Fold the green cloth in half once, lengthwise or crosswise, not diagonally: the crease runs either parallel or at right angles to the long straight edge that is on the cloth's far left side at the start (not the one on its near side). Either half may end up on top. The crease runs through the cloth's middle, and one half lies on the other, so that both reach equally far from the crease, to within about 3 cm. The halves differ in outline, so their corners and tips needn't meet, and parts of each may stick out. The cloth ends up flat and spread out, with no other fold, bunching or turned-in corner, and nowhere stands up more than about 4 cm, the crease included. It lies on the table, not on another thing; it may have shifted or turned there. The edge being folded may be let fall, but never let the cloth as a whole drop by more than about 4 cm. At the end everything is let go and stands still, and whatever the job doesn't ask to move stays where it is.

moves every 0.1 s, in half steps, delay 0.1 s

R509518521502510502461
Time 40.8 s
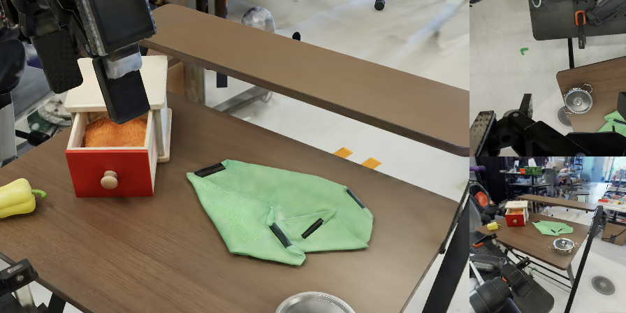C537 R478552325520597484441525577088e366472269

R519538543504518502461
R528554564506526504464
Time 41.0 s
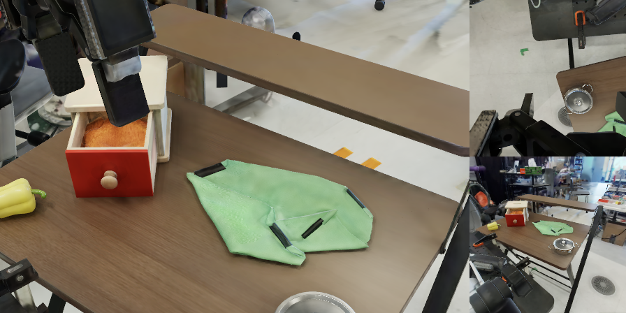C537 R479553326520597484442525578081e367471270

R526548557506520504474
R530550560506522504484
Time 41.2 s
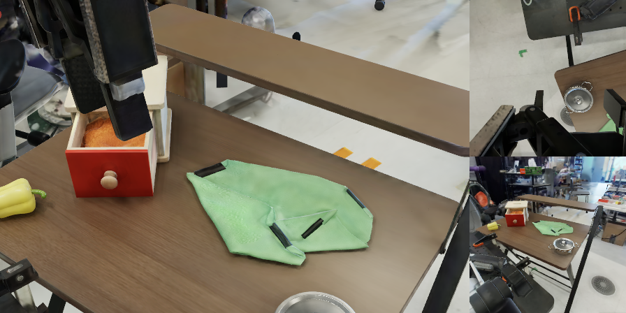C537 R480557329518597484446524581061e370470272

R534552564508526503494
R537556572510530503500
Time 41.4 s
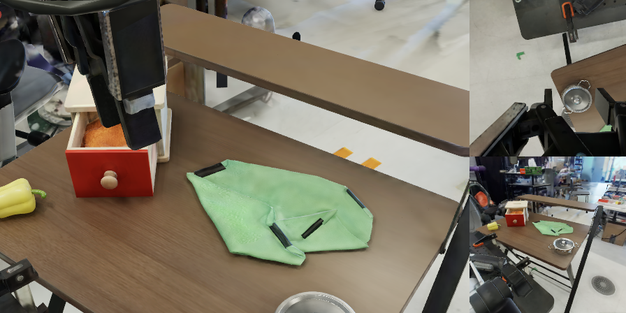C537 R481561333517597484450522584049e375468276

R530544556508524503500
R532548558506526504500
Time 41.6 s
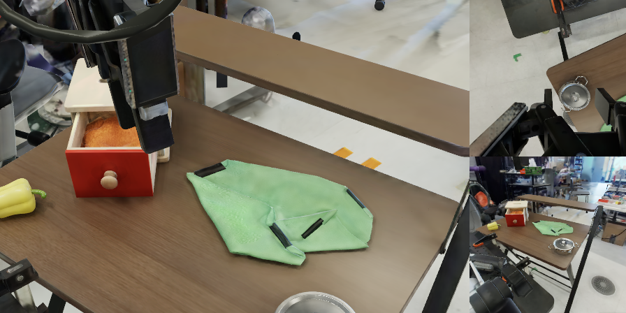C537 R483565338515598485456520587049e380467279

R534550560508528503500
R536558568508530503500
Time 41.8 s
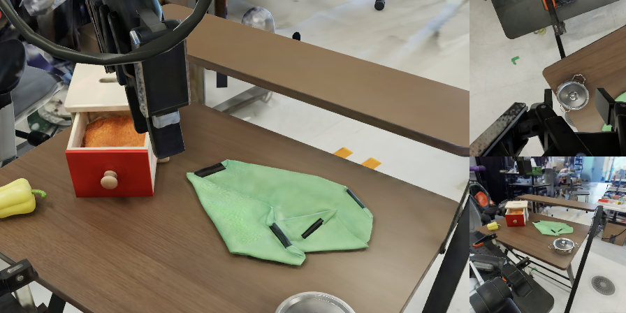C537 R485568342513598485461519590049e385466282

R529546554508524501500
R532552556508524503500
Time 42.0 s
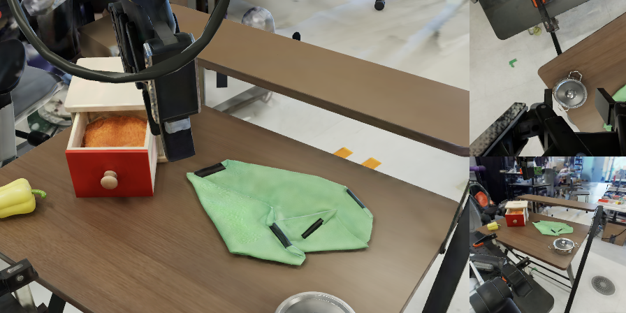C537 R487572346512598486466517593049e390465286

R532554560508528503500
R534560568510532503500
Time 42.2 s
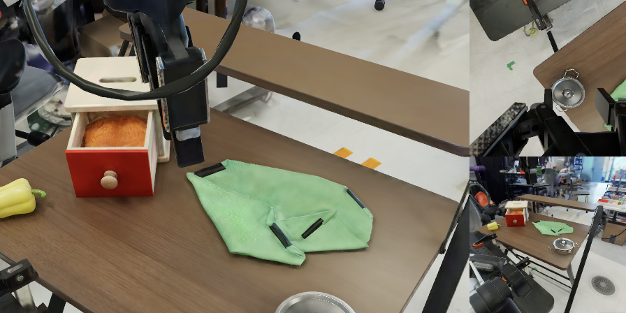C537 R488576349511599487471516595049e394465289

R527548554508524503500
R530554556508524503500
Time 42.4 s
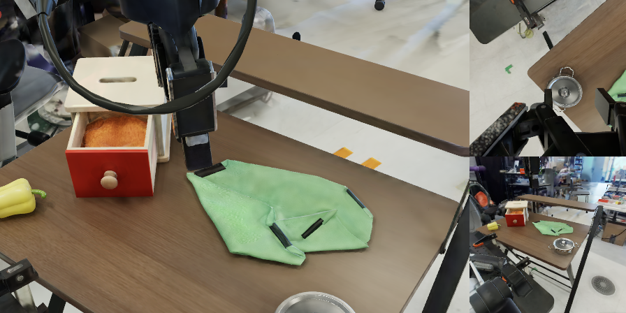C537 R490580353509599488478514597049e399465292

R530558558508528503500
R532564566508532503500
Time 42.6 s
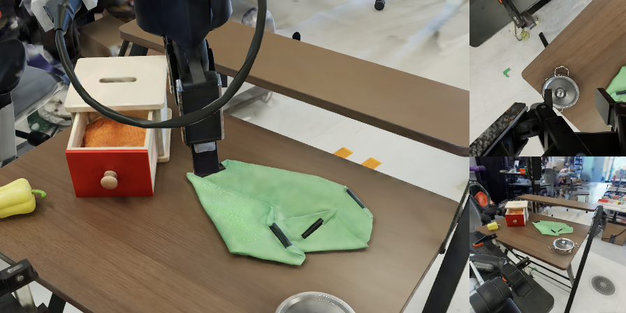C537 R492584357508599489483513598049e404466295

R525552555508524503500
R528556556508524503500
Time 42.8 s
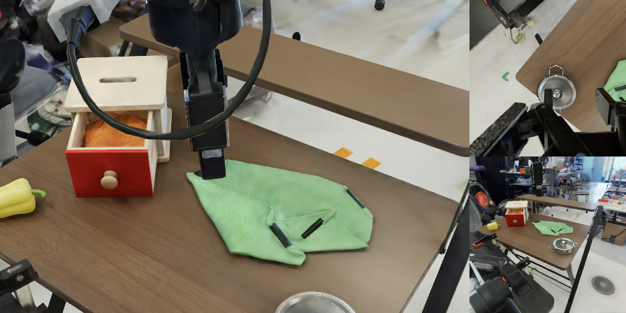C537 R494588361507599490490511599049e408467298

R530560558508526503500
R530566564510530503500
